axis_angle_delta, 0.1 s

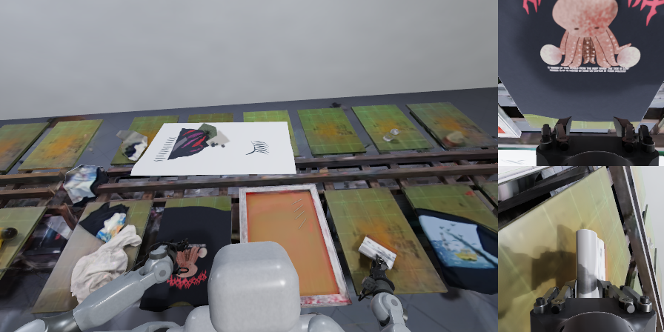R 321 -622 64, 77 -39 -51, 38 -37 85, 32. L 449 283 149, 71 -2 -71, 2 100 0, 63. Camera -114 -34 1176, 70 -3 -71, -7 -100 -3

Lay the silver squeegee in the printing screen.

right position: 0.4 1.9 1.3; rotation: 0.01 0.00 1.00 3.7; gripper: 0.0
left position: 0.0 0.0 0.0; rotation: -0.63 -0.66 0.41 0.1; gripper: 6.4
